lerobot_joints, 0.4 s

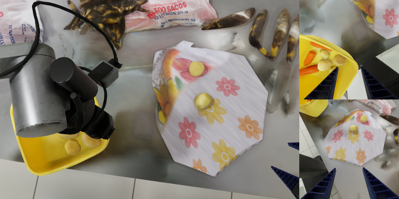R joints 52 -85 -69 -126 -128 65 -135, 285 -293 173, 35 57 -74, 85 -53 0, 61. L joints 59 146 89 -118 118 71 48, 307 106 147, 5 -18 -98, -45 -88 14, 53. Camera 207 -21 838, 24 3 -97, 13 -99 0
{"right_j1.pos": 51.9, "right_j2.pos": -85.3, "right_j3.pos": -68.9, "right_j4.pos": -126.2, "right_j5.pos": -128.5, "right_j6.pos": 65.2, "right_j7.pos": -134.6, "right_grip.pos": 59, "left_j1.pos": 58.8, "left_j2.pos": 146.2, "left_j3.pos": 88.6, "left_j4.pos": -117.8, "left_j5.pos": 118.5, "left_j6.pos": 71.2, "left_j7.pos": 48.3, "left_grip.pos": 51}

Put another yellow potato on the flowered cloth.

{"right_j1.pos": 51.9, "right_j2.pos": -85.3, "right_j3.pos": -68.9, "right_j4.pos": -126.2, "right_j5.pos": -128.5, "right_j6.pos": 65.2, "right_j7.pos": -134.6, "right_grip.pos": 60, "left_j1.pos": 63.7, "left_j2.pos": 139.7, "left_j3.pos": 80.7, "left_j4.pos": -123.6, "left_j5.pos": 115.5, "left_j6.pos": 73.5, "left_j7.pos": 42.3, "left_grip.pos": 52}
